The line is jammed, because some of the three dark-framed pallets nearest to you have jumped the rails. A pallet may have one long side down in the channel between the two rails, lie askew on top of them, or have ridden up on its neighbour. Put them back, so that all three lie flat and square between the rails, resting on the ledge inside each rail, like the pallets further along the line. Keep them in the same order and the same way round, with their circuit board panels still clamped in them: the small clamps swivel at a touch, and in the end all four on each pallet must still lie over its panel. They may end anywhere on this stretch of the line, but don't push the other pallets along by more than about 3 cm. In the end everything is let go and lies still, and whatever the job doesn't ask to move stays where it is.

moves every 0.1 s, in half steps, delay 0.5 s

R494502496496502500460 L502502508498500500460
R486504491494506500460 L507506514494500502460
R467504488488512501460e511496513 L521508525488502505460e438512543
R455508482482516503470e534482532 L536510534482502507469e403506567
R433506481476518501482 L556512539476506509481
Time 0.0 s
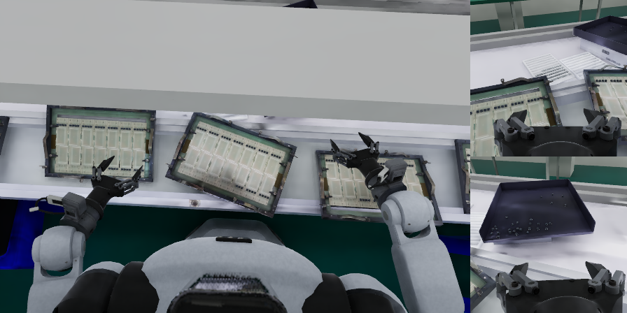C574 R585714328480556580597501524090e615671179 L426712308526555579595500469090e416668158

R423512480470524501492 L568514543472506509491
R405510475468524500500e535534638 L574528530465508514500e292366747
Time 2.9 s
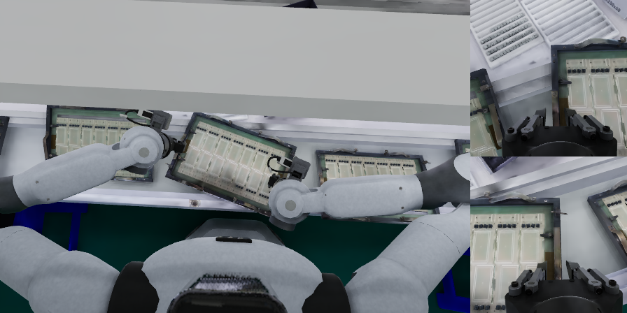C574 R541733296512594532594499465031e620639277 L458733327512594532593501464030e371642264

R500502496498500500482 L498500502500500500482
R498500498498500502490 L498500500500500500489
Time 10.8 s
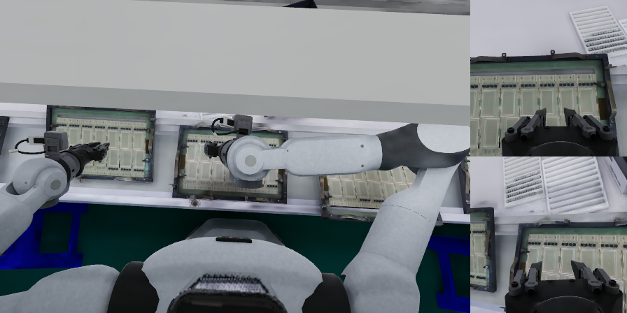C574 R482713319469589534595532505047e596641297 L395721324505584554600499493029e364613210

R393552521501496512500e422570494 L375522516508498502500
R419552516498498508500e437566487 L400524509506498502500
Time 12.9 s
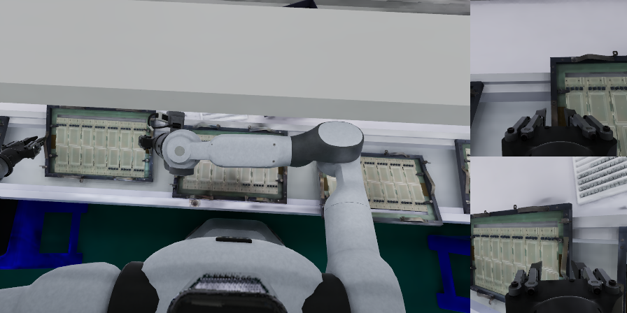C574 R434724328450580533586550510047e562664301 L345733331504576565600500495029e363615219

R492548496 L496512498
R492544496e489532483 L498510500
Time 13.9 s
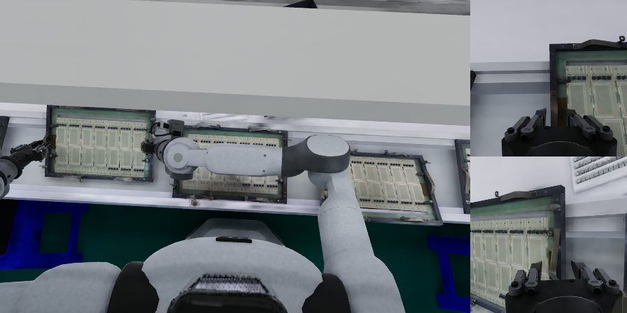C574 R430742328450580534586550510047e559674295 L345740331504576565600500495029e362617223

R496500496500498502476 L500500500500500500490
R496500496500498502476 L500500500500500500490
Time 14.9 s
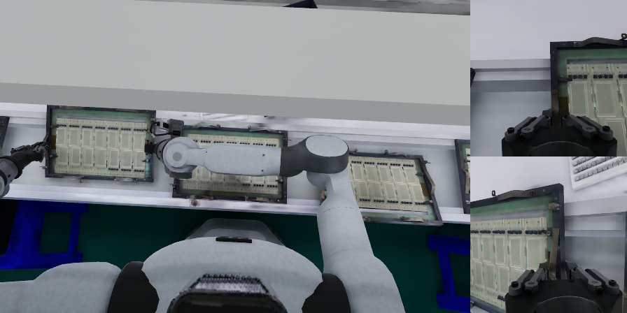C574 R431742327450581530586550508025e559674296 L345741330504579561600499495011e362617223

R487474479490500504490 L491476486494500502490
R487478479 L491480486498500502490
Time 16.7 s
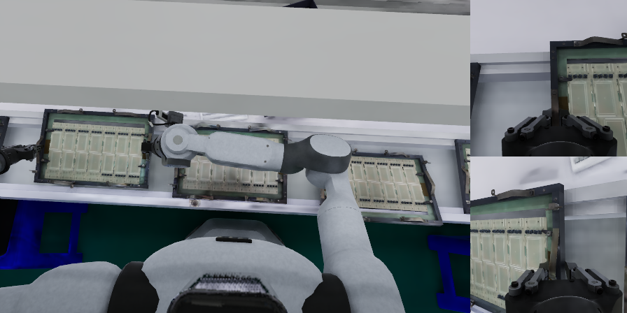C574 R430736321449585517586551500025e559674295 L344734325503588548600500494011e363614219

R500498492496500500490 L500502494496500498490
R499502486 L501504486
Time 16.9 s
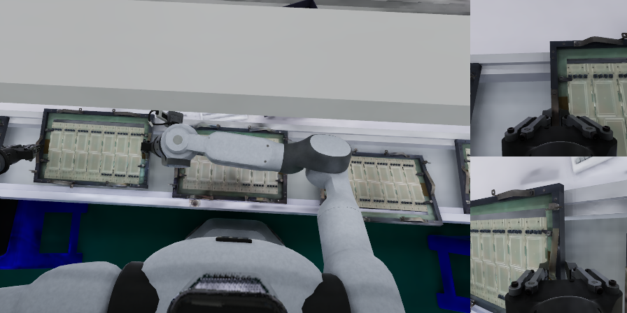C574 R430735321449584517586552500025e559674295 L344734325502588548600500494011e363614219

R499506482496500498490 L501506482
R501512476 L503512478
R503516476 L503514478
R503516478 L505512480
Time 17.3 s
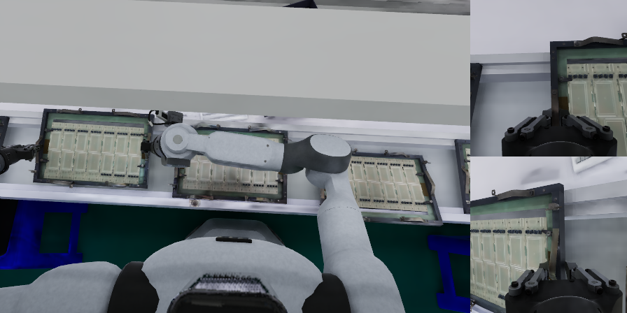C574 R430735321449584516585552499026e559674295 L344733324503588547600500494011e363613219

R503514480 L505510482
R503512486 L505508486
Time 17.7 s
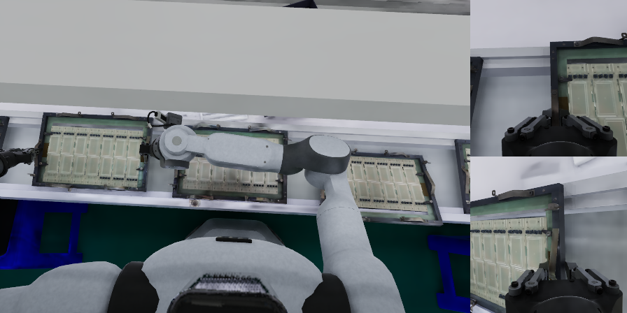C574 R429736318449585515585552499026e558675295 L343735321502588547600500495012e363612218

R506514494492500498490 L508510498492500498490
R506516500490500499490 L508512502490500500490
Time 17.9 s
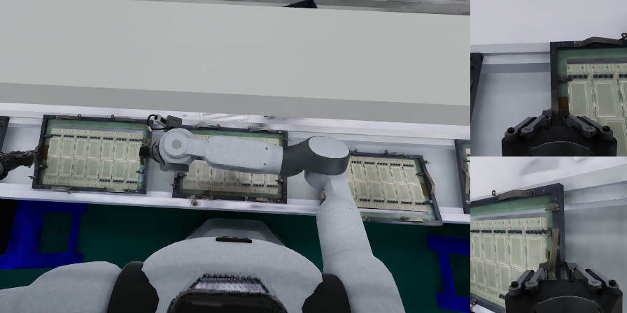C574 R429736316449585515585552499026e558676295 L343735320502588547600500495012e363612217

R504516500490500499490 L506512502490500500490
R504516502492502500490 L504510504492502498490
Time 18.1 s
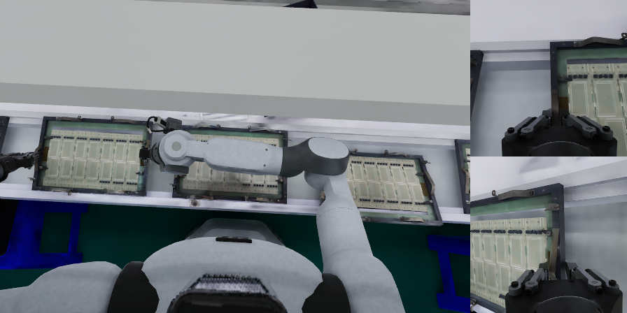C574 R429736315449585514585552498026e558676294 L343736319502589546600500495012e363612217

R502514502494502500490e500494504 L504508506494502498490e499502520
R504512502e500492506 L504506504e499496514
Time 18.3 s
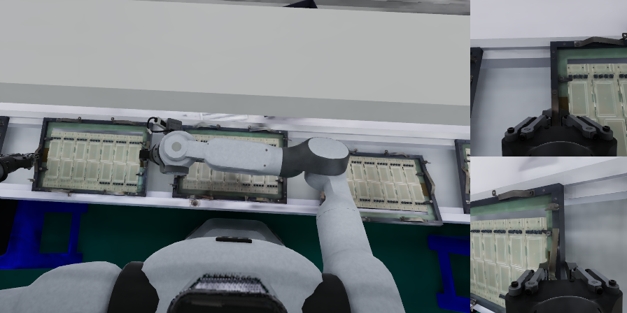C574 R429737315449585512585552497026e558676294 L343736318502590544600500495012e363612218

R506510502 L506504502
R506508500 L508504500
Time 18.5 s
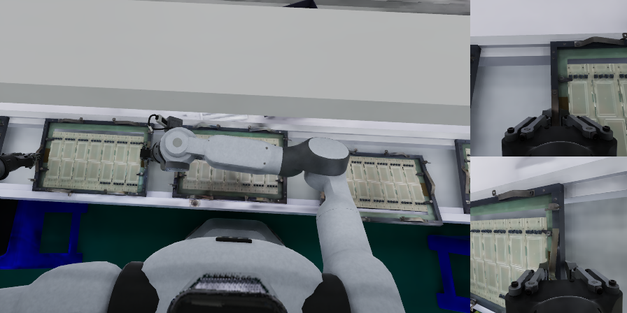C574 R429738315449585509585552496026e558676294 L343737318502592540600500495012e363613219

R506508500 L508504500
R506508500 L508504500
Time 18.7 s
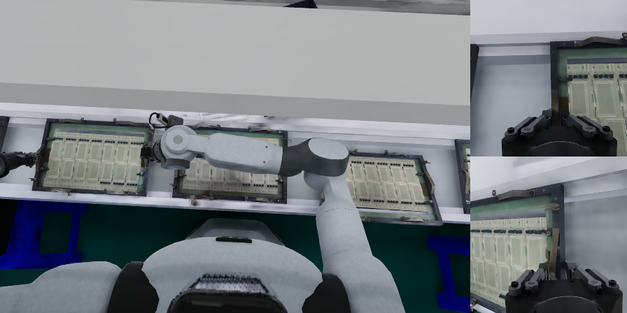C574 R429739315448585508585552494026e558676294 L343738319502592538600500495012e363614220

R506508500 L506504500
R504506500 L506502500
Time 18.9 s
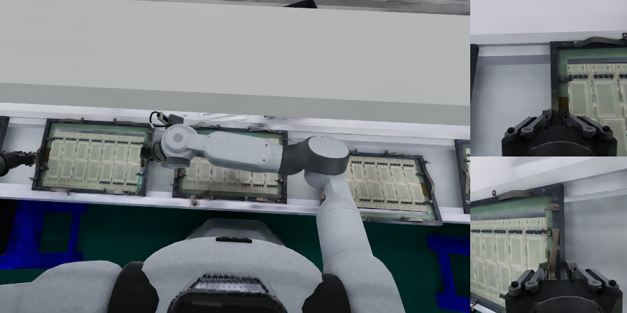C574 R429739315448585507585552494026e558676295 L343738319502592538600500495012e363613221

R504506500 L506502500
R504504502 L506502500
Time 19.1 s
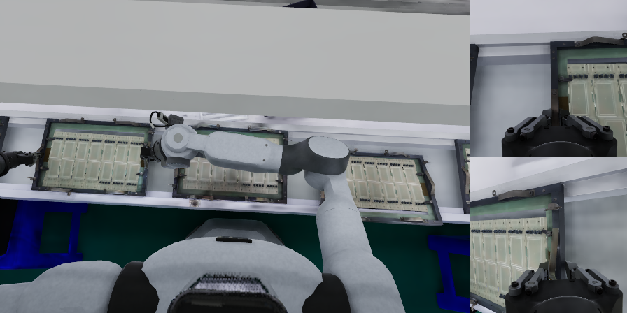C574 R429739315448585507585552494026e558676295 L343738319502593538600500495012e363613221

R504504502 L504502500
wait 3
R502500500500500498523 L502500500500500500519
R500500500500500500523 L502500500500500500519
R500500500500500500519 L498500498500500500515
R506508500500500498505 L490498497
R506508500 L490498497
R504506500 L492500496
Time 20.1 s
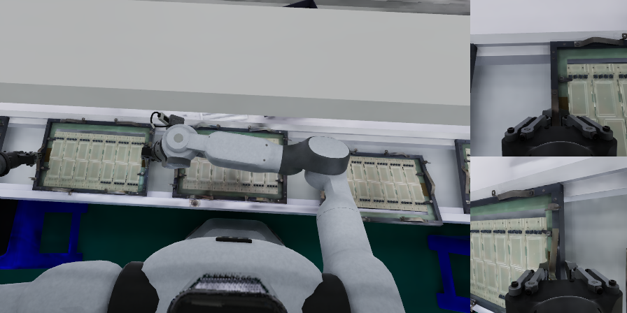C574 R429740315449585507585552494027e558676295 L344738319503592538600499495013e363613222

R504506500 L494500496
R510494500 L496488498
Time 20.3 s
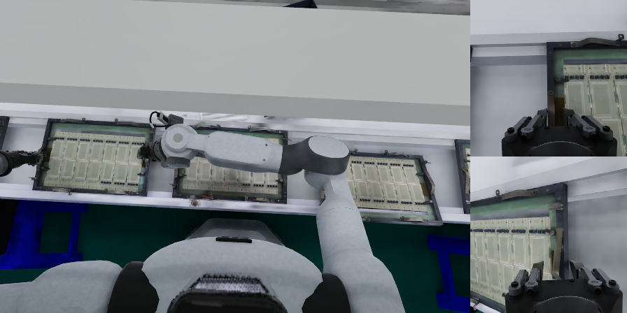C574 R428738315448585507585553494047e558675295 L345738319504592538600498494029e363614222

R514480501 L496478498
R518450501 L508448502
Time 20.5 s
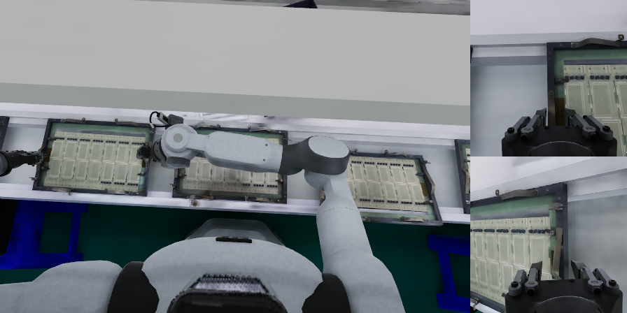C574 R429739315448585507585553494047e558675295 L345738319503592538600499494029e363614222

R524426501502500498500 L518426501498500498500
R564430497506502494483 L564422501498500494516
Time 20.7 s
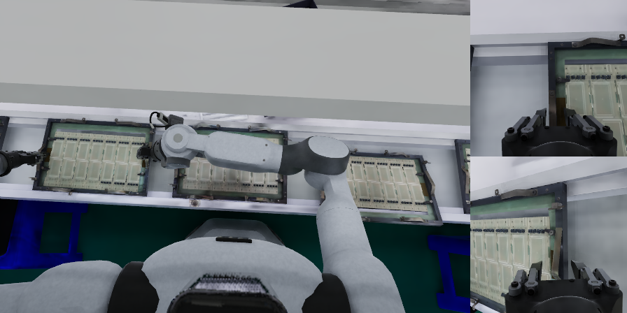C574 R429739315448585507585552494047e558676295 L345738319503592538600499494029e363613221

R598444491508502492483e576492492 L606434497496500490516e515448481
R621462486507500490489e593498479 L636452493493502488511e514444493
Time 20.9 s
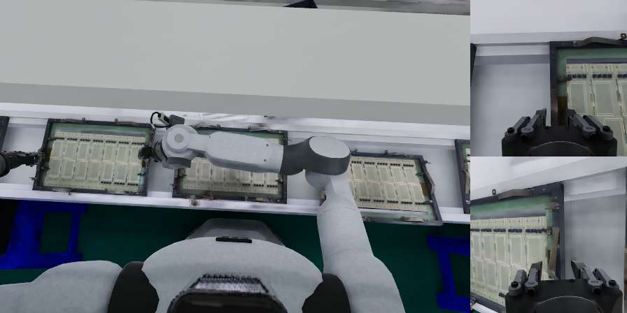C574 R431738314449586507586551494047e559675295 L344736319502593538600500495029e363612220

R619466480508500492500 L635466485492502492500
R623472482508500492500 L641476485494504492500
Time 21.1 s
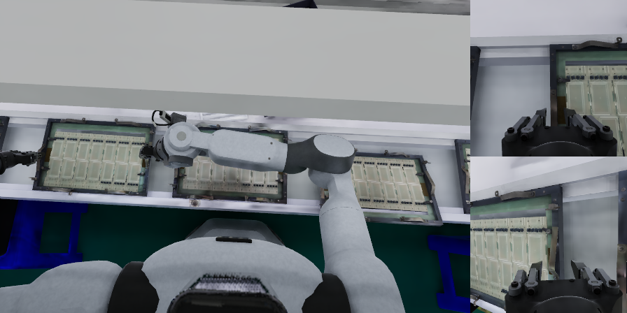C574 R434732314450586507586550494047e562673296 L345729318503593537600499495029e364610217

R625474484508500492500 L644478487496504490500e508468508
R627478484508500492500 L643482485494502490500e507468520
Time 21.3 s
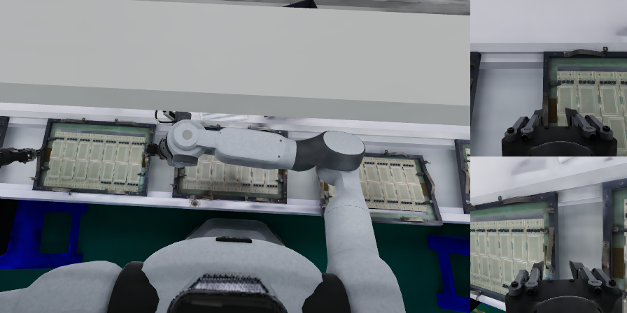C574 R445727314454588510588546494033e569671296 L355722318506593536600495497042e365605215

R627480484508500494500 L639486483494502494500
R627484484506500494500 L641488483494504492500
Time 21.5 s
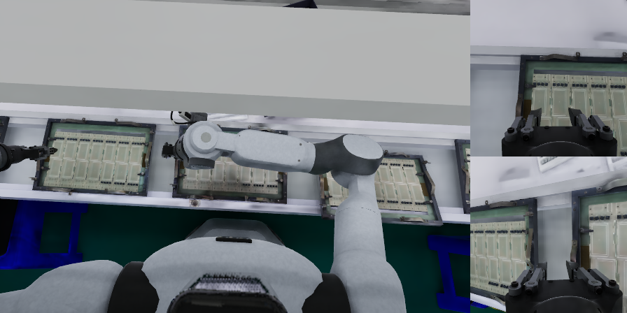C574 R458724312458590512590543495031e579670293 L367719316508594533600493498044e366602214

R627486484506502492500 L647492483494504490500e496502538
R627486484506502492500 L645492485496504490500e494506548
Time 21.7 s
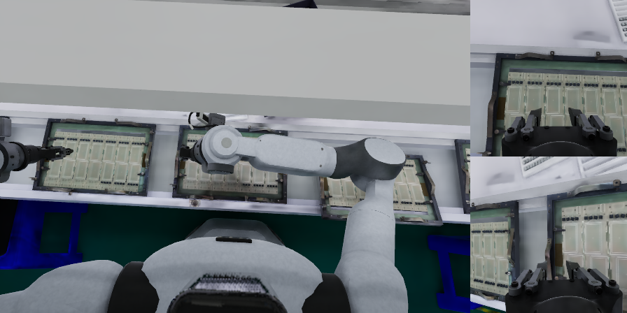C574 R471722311461591515592540495031e590667290 L382716315511594532599489498044e367599215

R627488484506500492500 L643496481494504492500
R627490486508500492500 L643496483496502492500
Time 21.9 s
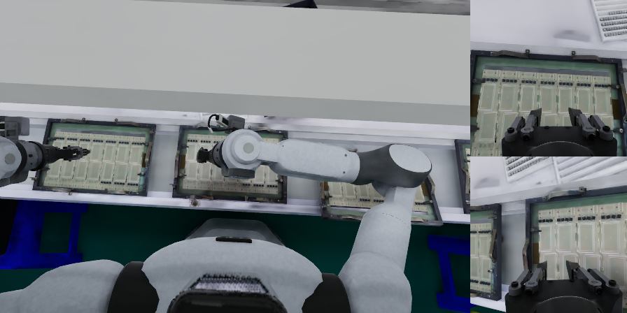C574 R485721310464592517593537496031e602664284 L394715314512595529599488499044e367598216

R627492484508502492500e578452376 L646496487496504490500e477622557
R629494482506502492500e567446366 L645496485496504490500e487690561
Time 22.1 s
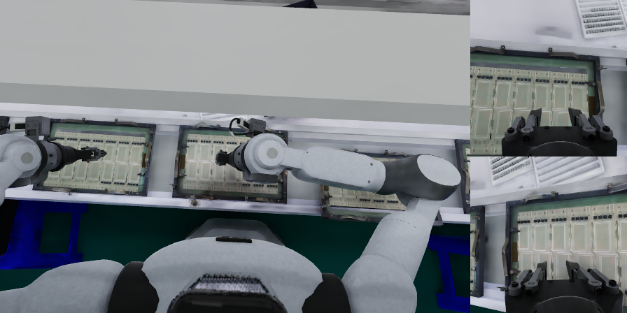C574 R499720308467593519594534496031e613660276 L409713313515595527599484500044e367598220

R627496484506502494500 L646496487498502490500
R629496486506502492500 L652494488497502486500
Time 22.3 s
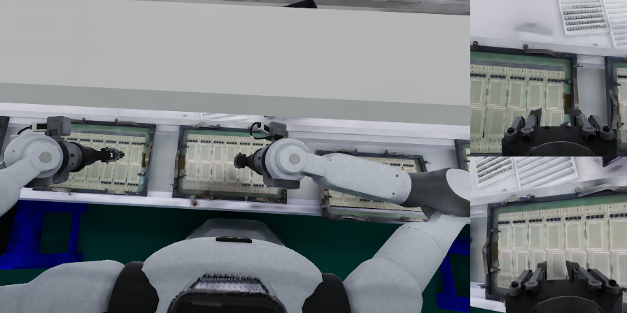C574 R513719307470593521595531496031e623655267 L422713310517595525598482500044e365602224

R631498483503502490500 L652494490497502486500
R631500485506502492500 L648498487496502490500
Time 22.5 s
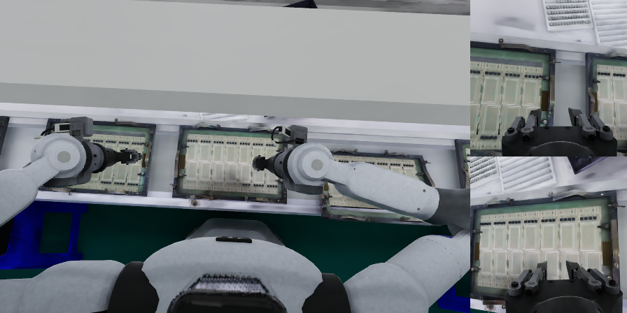C574 R527719305474594523596528497031e631649254 L436713309519595523598480500044e363616230

R634502487506504492500 L645500485496502490500e563532633
R637506483503504490500 L636504487498504494500
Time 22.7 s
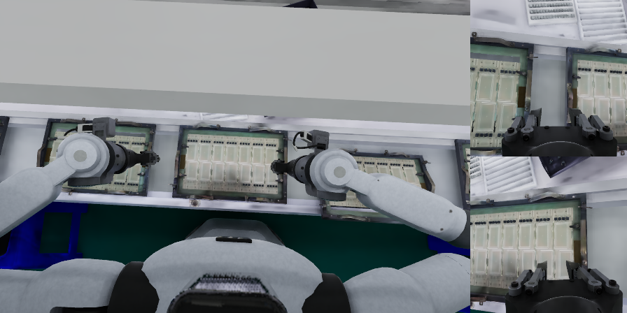C574 R540718304476594525597526497031e637642240 L449714307520596521598479501044e364638237

R635506483504504492500 L633508485496504494500
R637508483504504492500 L635510483494502492500e592510618
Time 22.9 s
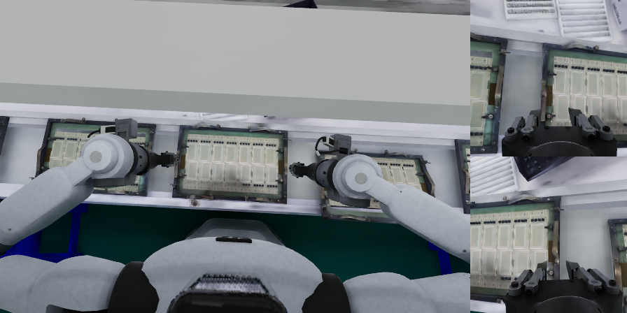C574 R554718302479594527597522497031e640633227 L464714306524595520597475502044e371658246

R639508483503504490500e472412453 L633512485496502494500
R637510483504504492500e473410475 L633514485496502494500
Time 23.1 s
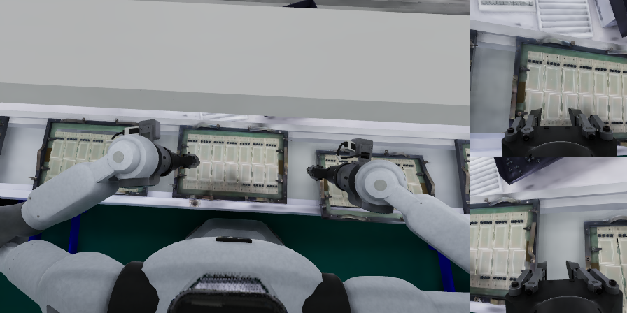C574 R567718301482594529598520498031e640624214 L479714305528594518596471503044e378665259

R639510483503504490500 L635516481494502494500e616518576
R639512483503504490500 L631520485496500494500e615510566
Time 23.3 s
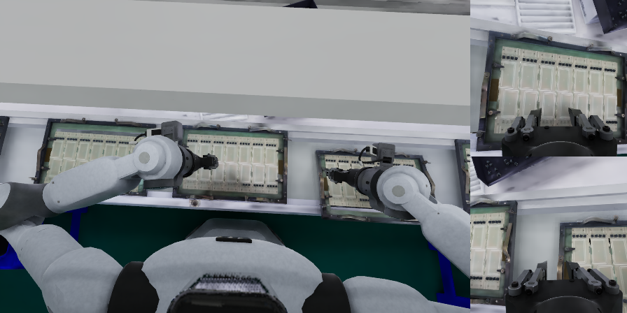C574 R581718299485594531599517498031e638617205 L493715303530594516595469503044e386666272

R637514483504504492500 L632520487496500494500
R639516485504504492500e489456521 L631526485494502494500
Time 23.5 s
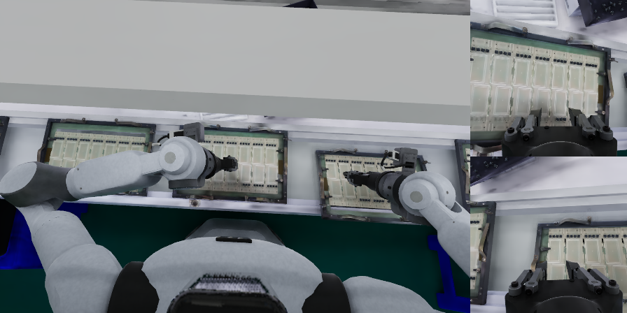C574 R594719298488593533599514497031e635608199 L506716302532593515594467504044e396669282

R641516485503504490500e494458530 L634528487496500494500
R635518483501504490500 L623532486496498496500e605498527
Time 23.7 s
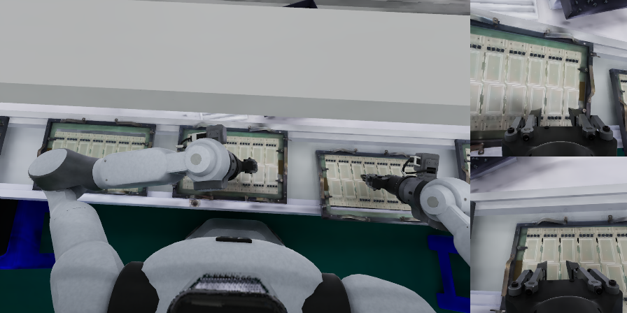C574 R608720296491593535599511497031e633601196 L520717300535593513593465505044e408671290

R627520486504504492500 L619534484494500494500e599490523
R601522487504502494500 L594532495
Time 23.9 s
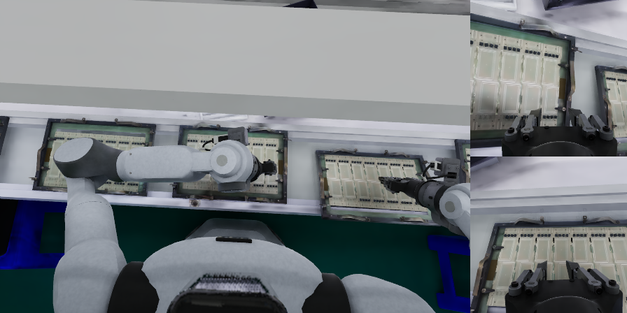C574 R622721295494593537600508497031e631597196 L534719299537592512593463505044e420673295

R580520488 L574532494498500498500
R550514496502502498500e507506518 L550522494
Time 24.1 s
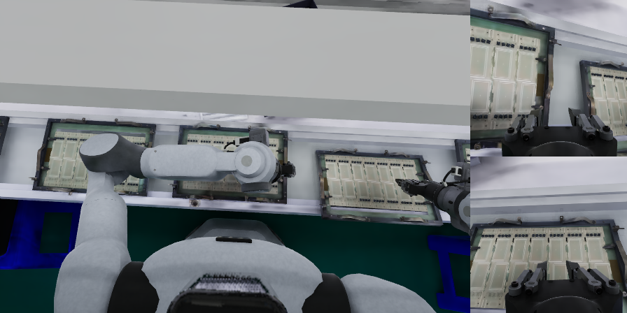C574 R635723293497592538600505496031e631594198 L547722298539592511592460506044e432674298

R534510498e505502514 L530516495e525472517
R512506499 L516506497e511468519
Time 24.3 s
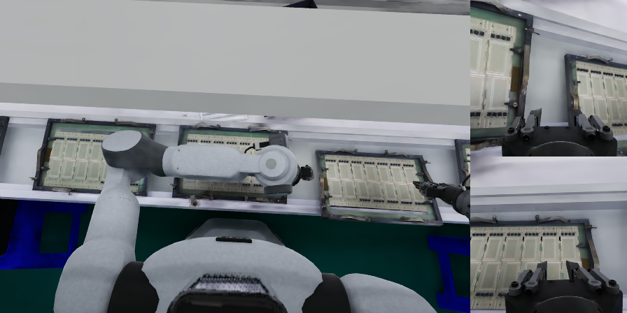C574 R648725292500592540600502495031e631594199 L560725296541591509591458506044e442675299

R502502504 L502500506
R496500504
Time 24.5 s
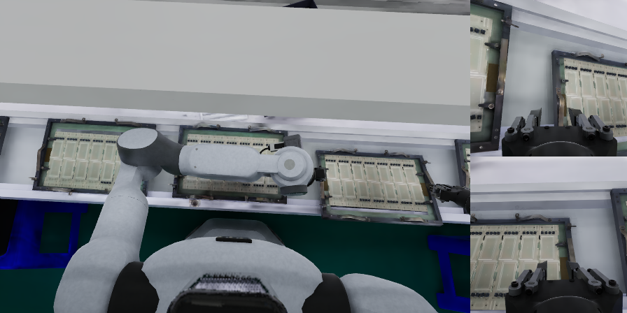C574 R656727291501592540600501495031e632595201 L568728296542590508590457507044e448675300

R496500502
R496500502
